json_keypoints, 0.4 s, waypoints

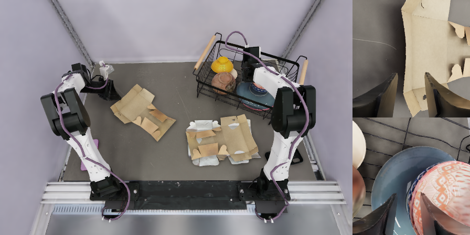R 517 -325 111, 63 -36 -69, -24 -93 26, 34. L 445 348 84, 41 -64 -65, -58 -73 35, 39. Camera -109 19 850, 48 3 -87, 0 -100 -4
{"right": {"points": [440.6, -282.1, 193.4, 523.1, -299.9, 104.0, 510.2, -349.9, 118.0]}, "left": {"points": [396.3, 424.1, 162.4, 427.7, 325.9, 94.4, 462.3, 369.1, 73.6]}}

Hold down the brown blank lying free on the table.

{"right": {"points": [440.1, -278.6, 249.9, 521.6, -296.2, 159.5, 508.6, -346.5, 173.7]}, "left": {"points": [400.0, 405.6, 120.4, 430.3, 305.7, 55.1, 461.8, 344.7, 33.0]}}
